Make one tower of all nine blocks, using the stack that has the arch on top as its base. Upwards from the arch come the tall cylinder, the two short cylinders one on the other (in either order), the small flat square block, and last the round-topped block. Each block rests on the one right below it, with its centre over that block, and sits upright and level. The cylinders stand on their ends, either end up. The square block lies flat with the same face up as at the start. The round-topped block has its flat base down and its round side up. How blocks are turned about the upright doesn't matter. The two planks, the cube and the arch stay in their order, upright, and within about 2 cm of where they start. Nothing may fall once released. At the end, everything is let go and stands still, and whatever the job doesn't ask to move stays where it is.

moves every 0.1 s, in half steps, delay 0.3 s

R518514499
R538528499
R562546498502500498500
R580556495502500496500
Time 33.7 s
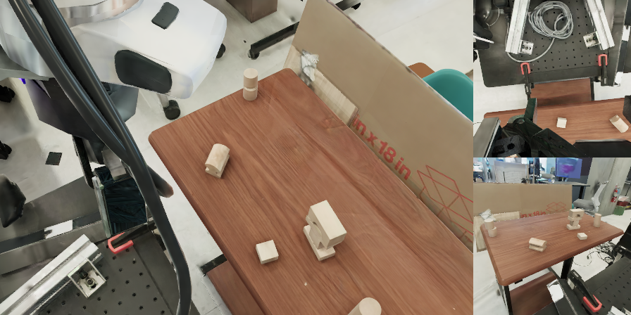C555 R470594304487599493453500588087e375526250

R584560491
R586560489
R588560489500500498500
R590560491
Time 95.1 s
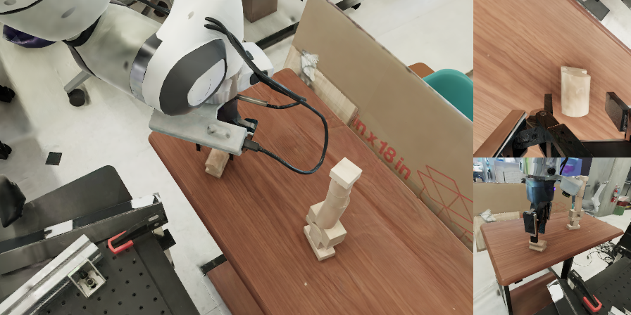C555 R490675372499600500405499532058e441529303

R502526504
R504516504
R504510506
R506506506
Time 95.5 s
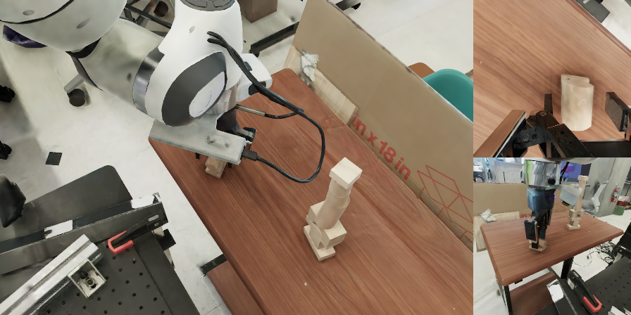C555 R490680371499600499405499532058e443531305

R504506506
R504506506
R504506504500500498460
R502506504500500500460
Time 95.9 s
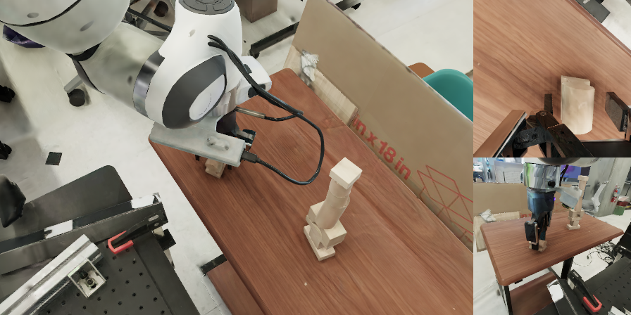C555 R490681371499600499405499532058e443532305

R502504502500500500460
R502502502500500500460
R502478502500500500464
R500454500500500500467
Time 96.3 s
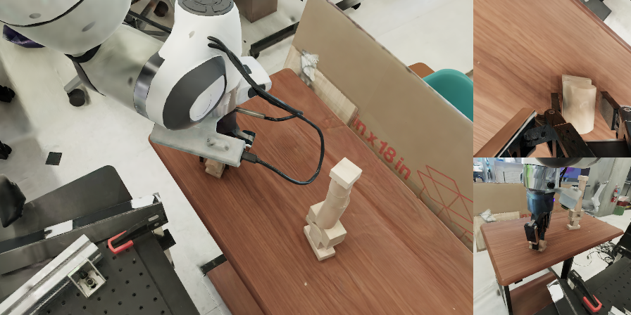C555 R490681371499600500405500532036e444532306

R500414498500500500467
R498378492498500502467
R497346482
R495328476
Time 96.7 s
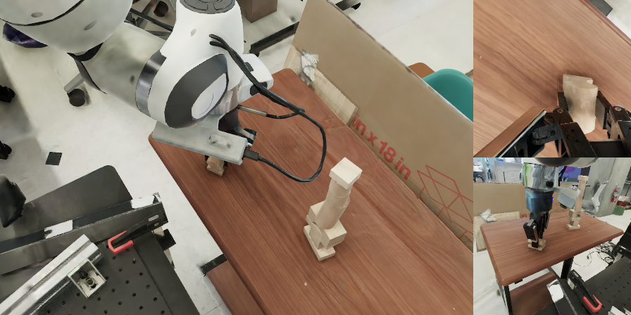C555 R492679373501600501405500532032e442531304

R501326464
R506330456500496504490
R518342443500496506490
R528352435500496506490
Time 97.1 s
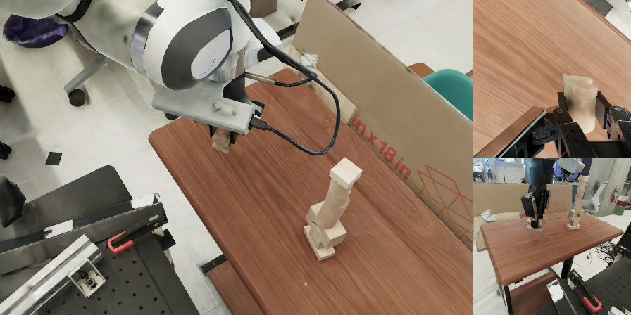C555 R495661373502600500406502534032e436525298

R543368424500496506490
R553380418500494508490
R553406420500494508490
R551428426500494508490
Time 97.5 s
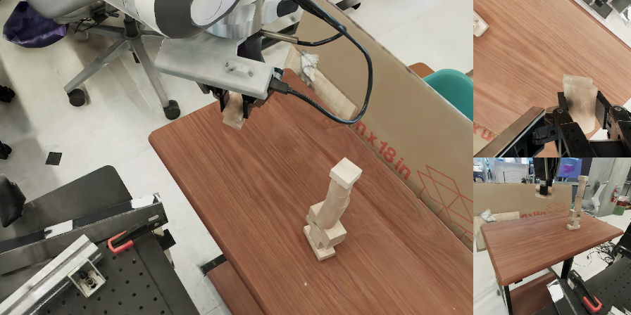C555 R501639367503600500406503534032e427520288

R546442432500494508490
R522462453500494508490
R524468455500494508490
R530470451500494508490
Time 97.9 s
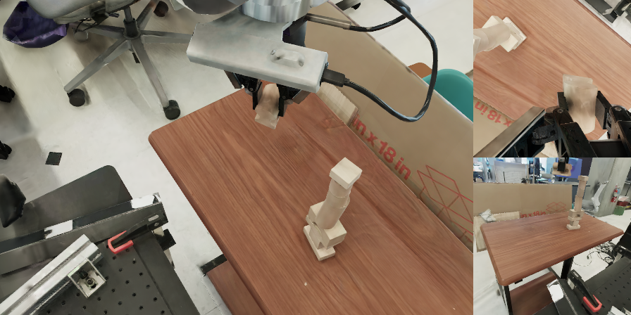C555 R512625355503600500406503534032e424518282

R542468440500494508490
R532474453500494508490
R534482453502494508490
R533490459502494508490
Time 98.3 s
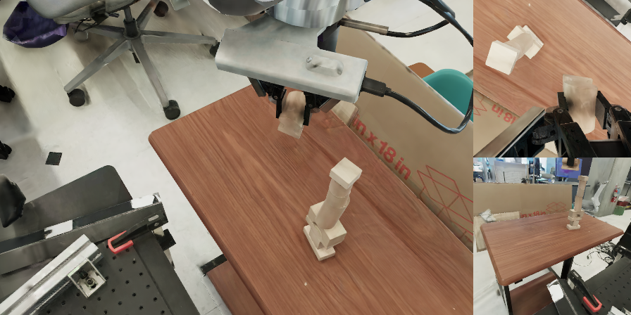C555 R521621347503600499406503534032e425518281

R533496461502494510490
R531496463500494510490
R517496477502494510490
R511500484502494508490
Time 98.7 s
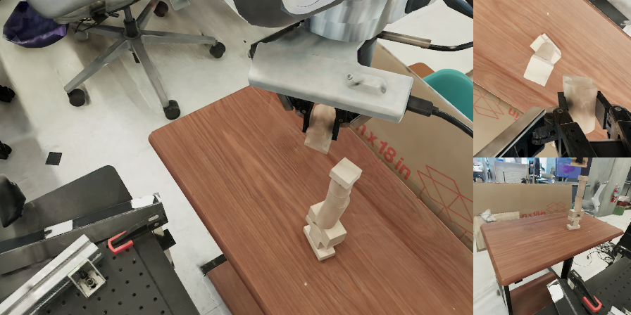C555 R527619341504600499406504534032e427518280

R506504488502494508490
R504506488502494508490
R506506490502494508490
R506506490504494508490
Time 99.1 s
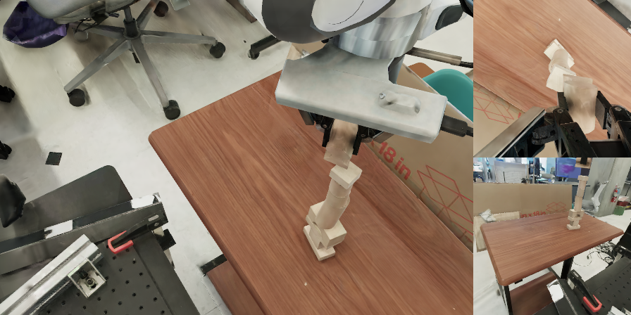C555 R532619336503600499406503534032e429519281

R506504490504494506490
R506504492504494506490
R506502494504494506490
R502500498504494506490
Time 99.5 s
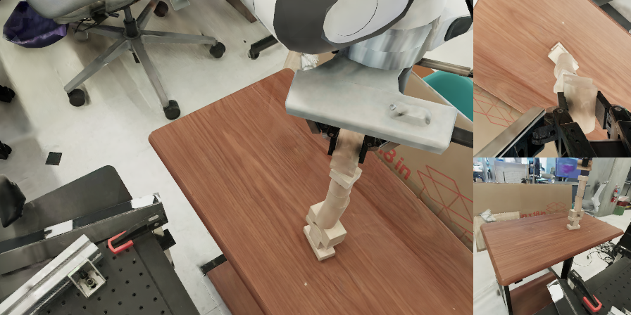C555 R534621334502600498406503534032e431519281

R500498500504496506490
R496498502504496506490
R494496504504496506490
R492496504504494506490
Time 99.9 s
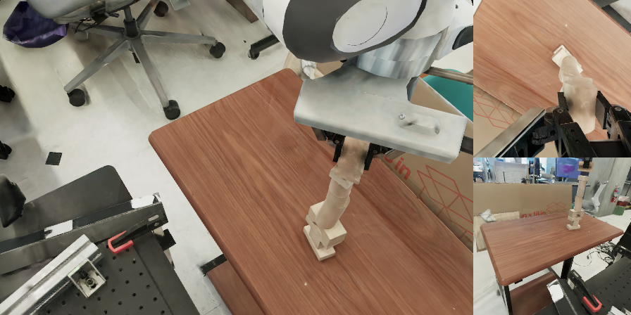C555 R535622332502600498406502534032e432520281

R492496504504494506490
R492496502504496504490
R492496500
R494498500
